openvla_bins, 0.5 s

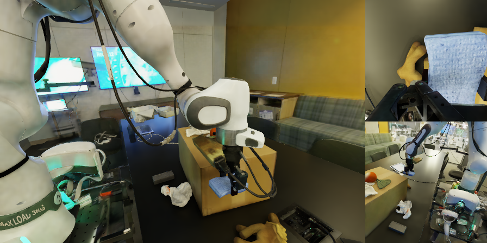R 153 216 487, 5 95 30, -28 -28 92, 59. Camera 613, -6 -95 -31

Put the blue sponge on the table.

149 178 106 127 129 128 56
